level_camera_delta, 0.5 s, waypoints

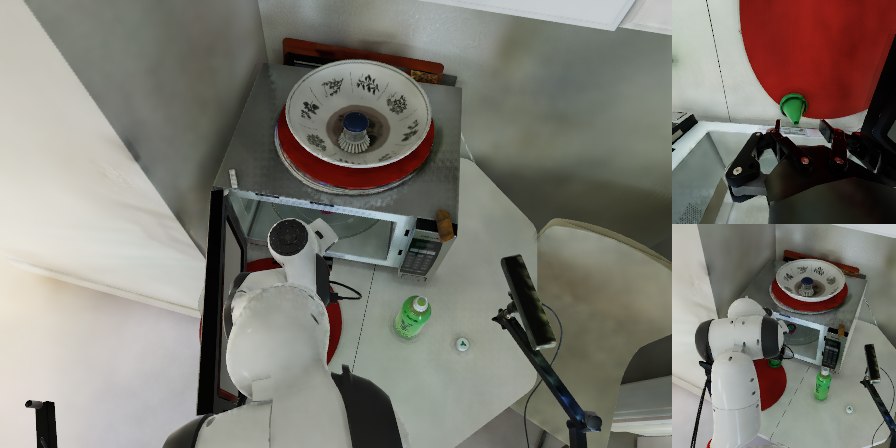R -72 930 396, 2 97 25, -100 0 8, 66. Camera 1028, 0 87 49, 100 0 0

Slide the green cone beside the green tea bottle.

R502537509500500500501
